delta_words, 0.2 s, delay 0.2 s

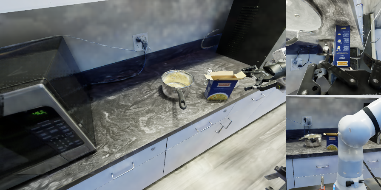R 444 374 462, -91 42 4, -4 3 -100, 87. Camera 469, -6 66 75, 100 8 0

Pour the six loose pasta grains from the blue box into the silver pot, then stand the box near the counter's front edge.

done
